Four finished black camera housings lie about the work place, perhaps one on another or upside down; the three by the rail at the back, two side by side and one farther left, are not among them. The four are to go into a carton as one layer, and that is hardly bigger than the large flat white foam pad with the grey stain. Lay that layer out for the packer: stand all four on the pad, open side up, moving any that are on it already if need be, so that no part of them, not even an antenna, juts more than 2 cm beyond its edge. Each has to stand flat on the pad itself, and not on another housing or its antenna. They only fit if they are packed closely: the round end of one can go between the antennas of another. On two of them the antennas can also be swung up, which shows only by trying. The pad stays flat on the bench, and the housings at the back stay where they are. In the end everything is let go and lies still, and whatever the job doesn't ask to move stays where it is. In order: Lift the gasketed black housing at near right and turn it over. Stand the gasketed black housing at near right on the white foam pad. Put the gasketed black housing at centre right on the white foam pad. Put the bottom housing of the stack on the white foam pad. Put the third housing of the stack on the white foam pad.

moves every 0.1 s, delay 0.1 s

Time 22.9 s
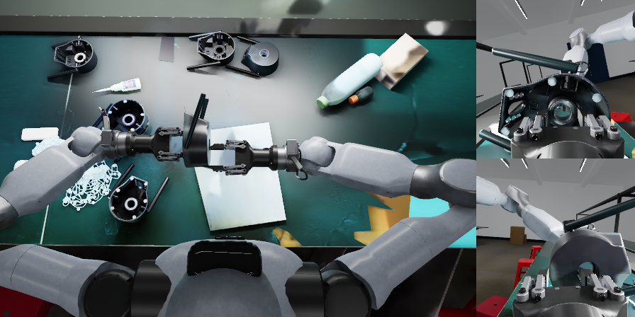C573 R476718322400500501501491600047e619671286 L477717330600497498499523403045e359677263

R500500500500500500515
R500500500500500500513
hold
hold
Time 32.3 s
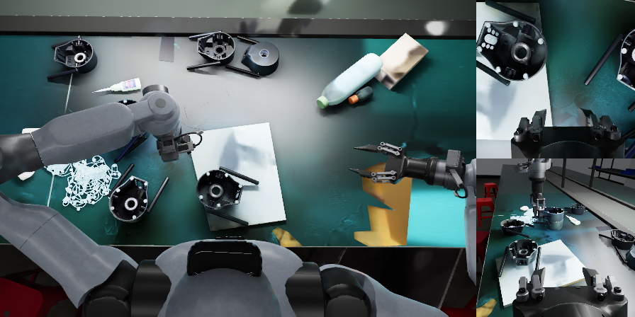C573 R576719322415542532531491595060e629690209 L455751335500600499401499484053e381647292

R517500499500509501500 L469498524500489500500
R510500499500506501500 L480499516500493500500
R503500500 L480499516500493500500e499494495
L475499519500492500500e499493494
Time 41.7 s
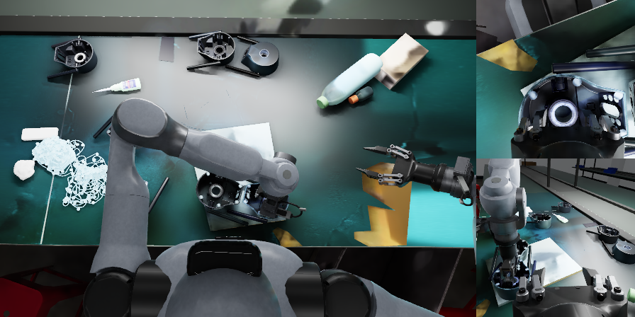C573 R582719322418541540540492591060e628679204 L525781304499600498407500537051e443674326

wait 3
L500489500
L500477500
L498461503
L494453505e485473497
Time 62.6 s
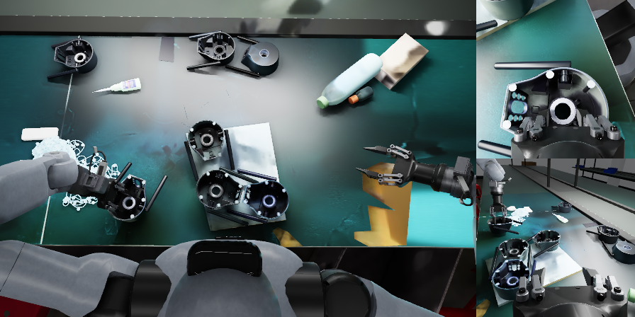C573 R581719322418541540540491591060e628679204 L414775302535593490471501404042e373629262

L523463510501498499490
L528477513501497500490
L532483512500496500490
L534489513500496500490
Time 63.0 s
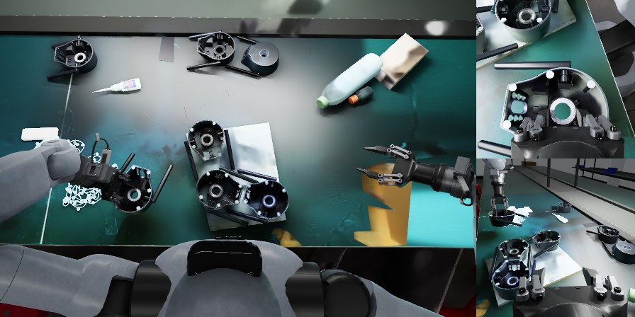C573 R581719322418541540540491591060e628679204 L423762307536593492476501403042e379621259

L535495513500497500490
L536497513500497499490
L536498513500497500490
L536499513500496500490
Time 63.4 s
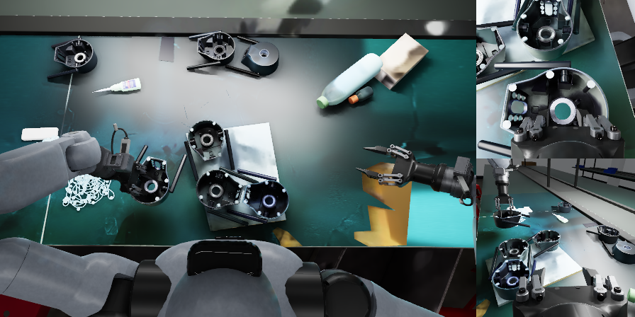C573 R581719322418541540540491591060e628679204 L436760312536593495483501401042e381620265

L537500513500496499490
L536500513500497500490
L536500513500497500490
L537500514500497500490
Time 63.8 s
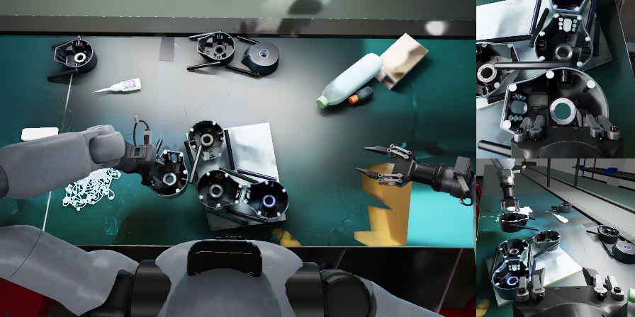C573 R581719322418541540540491591060e628679204 L450760318536593497490501400042e386621274

L536500514500496500490
L536500515501496500490e513505524
L535500514501496499490e513506523
L536500514500496499490
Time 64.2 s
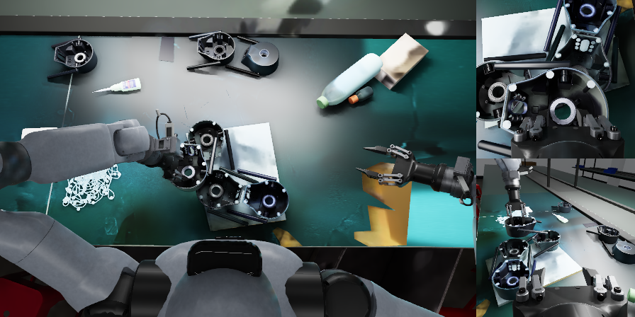C573 R581719322418541540540491591060e628679204 L464760323536593500497501400042e392622284

L535500515500496500490
L536499516500497500490
L536499515500496500490
L536499516501496500490
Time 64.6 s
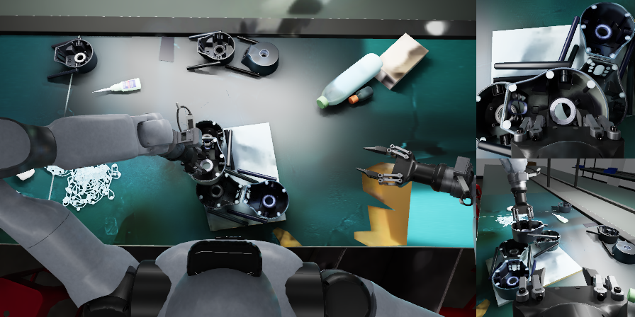C573 R581719322418541540540491591060e628679204 L478760329536593502504500400042e400623293

L536500515501496499490
L536500515500496499490
L536500515500496500490
L537499516501496500490
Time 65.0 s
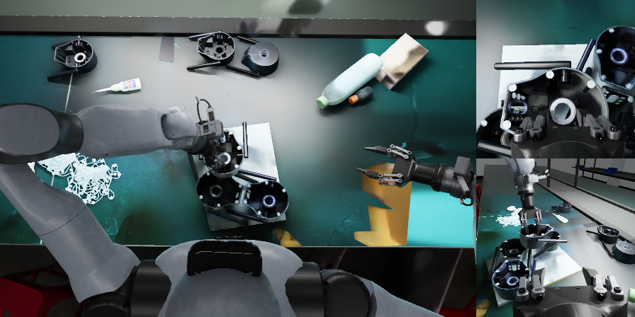C573 R581719322418541540540491591060e628679204 L492760335536593505511500401042e409625301

L537499516501496500490
L534499515500496499490
L530499513500497499490
L523500510501497500490e521501508
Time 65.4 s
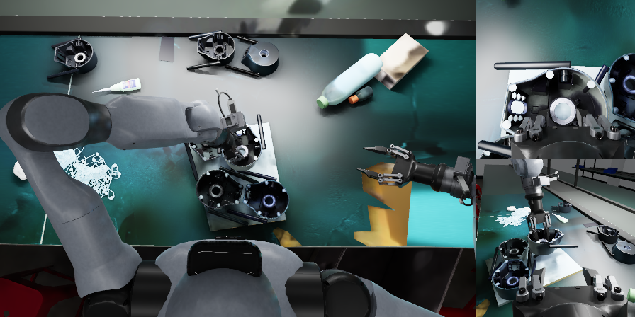C573 R581719322418541540540491591060e628679204 L505760340536593507518500402042e419627306

L520500508e518501506
L516499506500499500490
L513499506
L511499505500499499490
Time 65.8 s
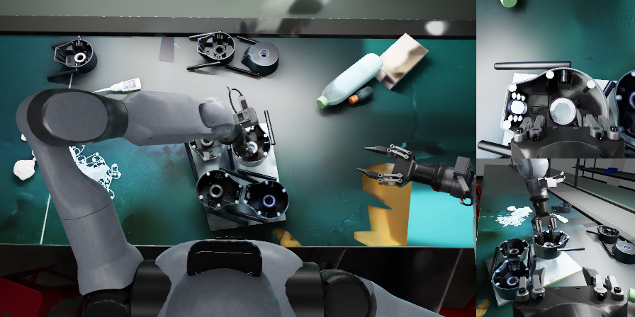C573 R581719322418541540540491591060e628679204 L512760343535593508521501402042e426628309

L510500503
L509500503501499500490
L509499502
L509499502500499500490
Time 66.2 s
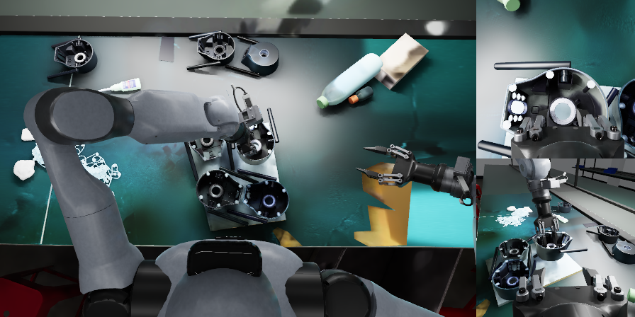C573 R581719322418541540540491591060e628679204 L515760345535593509522501402042e428629310

L508500503
L506500502
L504499500
L502499499
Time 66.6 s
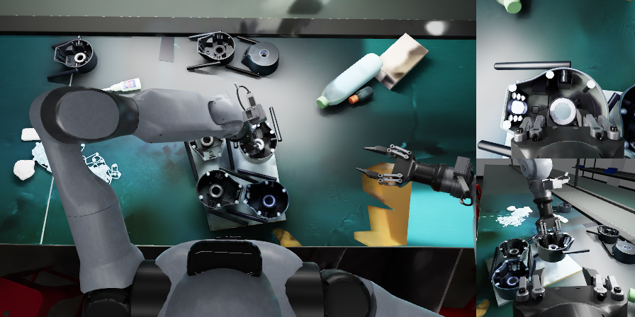C573 R581719322418541540540491591060e628679204 L516760345535593509523501403042e429629311

L502500500
L502500500
L502499499
L502499499
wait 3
L500510500
L500520501
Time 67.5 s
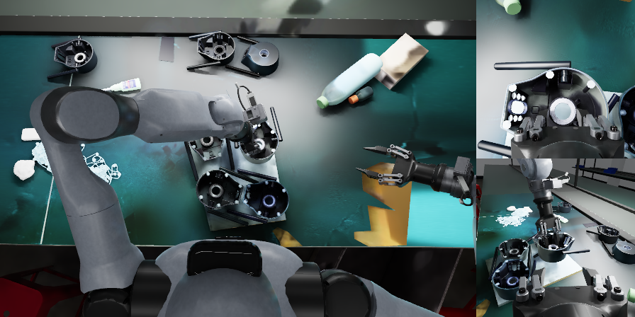C573 R581719322418541540540491591060e628679204 L517760345536593510523501403042e430630311

L499528500
L498530501
L498530501e498526514
L498528501e495528513
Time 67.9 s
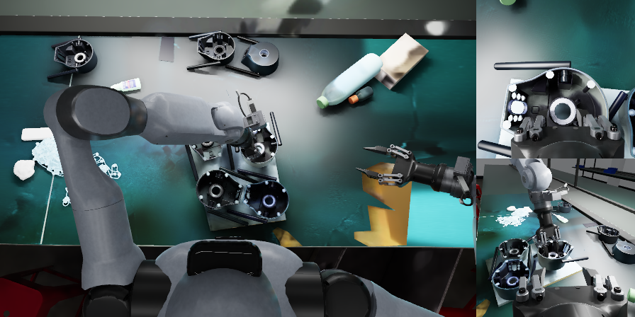C573 R581719322418541540540491591060e628679204 L517770345535593510523501403042e432636315

L500522500
L501517501
L500510502
L499507501e494511504
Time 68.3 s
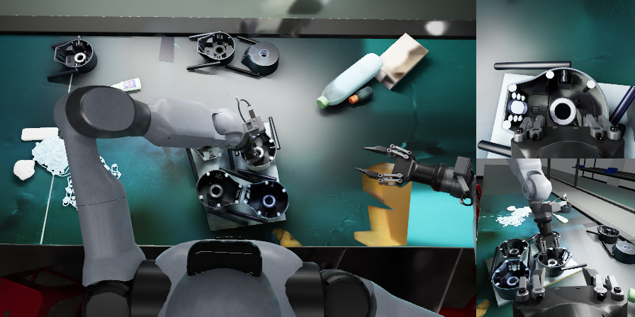C573 R581719322418541540540491591060e628679204 L517778345536593509523501403042e431643318

L499503501500500500514e493509502
L500501501499500500511
L500500501499500500509
L499501501
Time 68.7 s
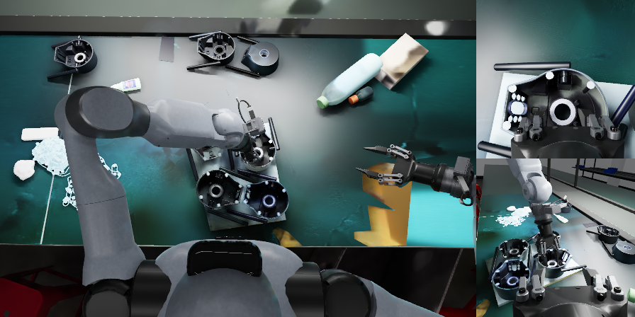C573 R581719322418541540540491591060e628679204 L517779345535593509523501403051e430646319

hold
L498501500
hold
L495490499
L491479498
L487464497
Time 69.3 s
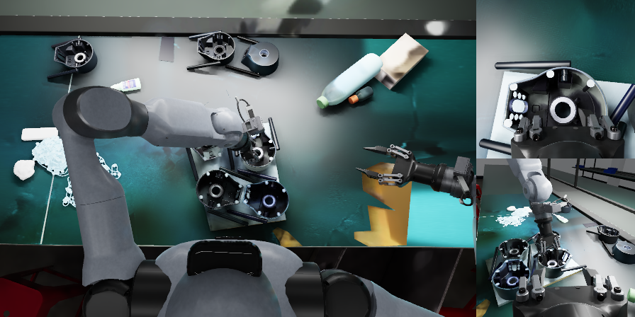C573 R581719322418541540540491591060e628679204 L516777345535593508523500403052e428644318

L485455495
L481451493501500500506
L478452490501500500506
L475454486500501499515e483456462
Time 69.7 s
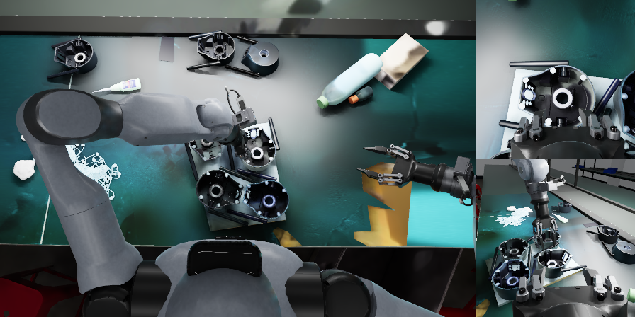C573 R581719322418541540540491591060e628679204 L509760343535593509523501403055e419632309

L473456485500501499512e488453457
L467459486501500501520
L467460484501499501514
L472466485501499500517e488470456
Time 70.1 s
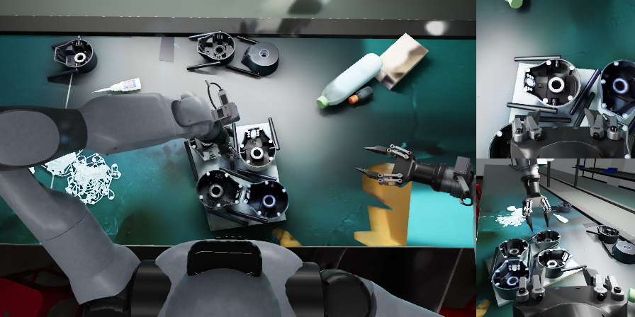C573 R581719322418541540540491591060e628679204 L498743337536593508522500403074e412617294

L478471486500500500511e499470458
L485485493500500501507
L494495499
L498501499
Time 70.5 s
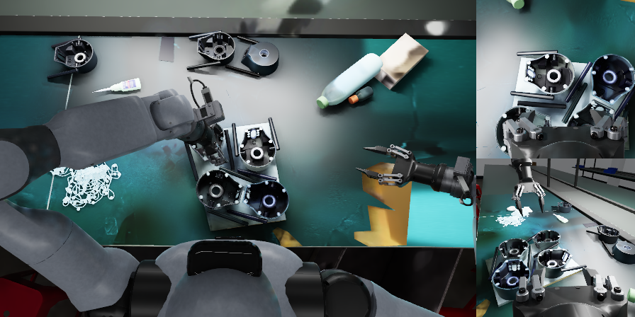C573 R581719322418541540540491591060e628679204 L491734334535593509523501403088e409608281

hold
hold
hold
hold
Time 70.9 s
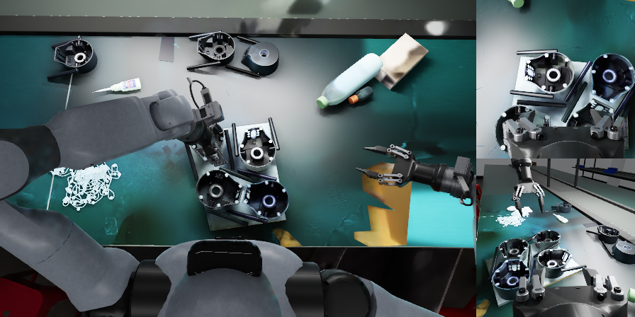C573 R581719322418541540540491591060e628679204 L490734333535593509523500403088e409608281

hold
hold
hold
hold
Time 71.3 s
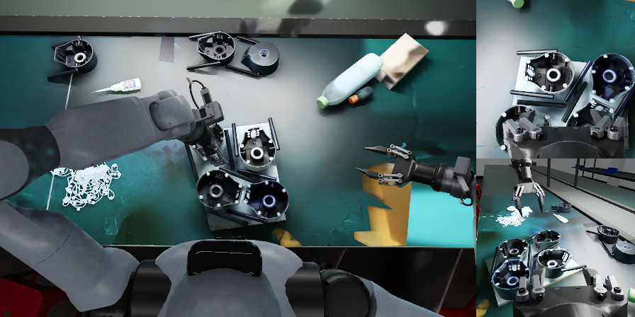C573 R581719322418541540540491591060e628679204 L490734333535593509523500403088e409608281

hold
hold
hold
hold
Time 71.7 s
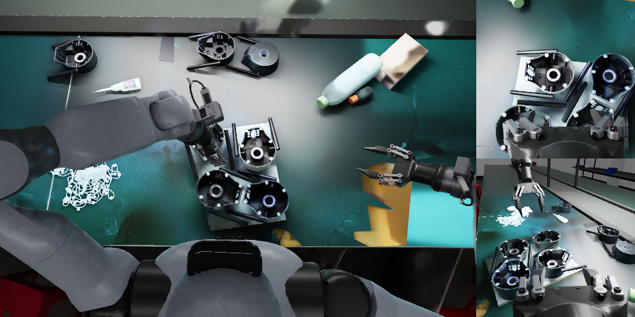C573 R581719322418541540540491591060e628679204 L490734333535593509523500403088e409608281

done
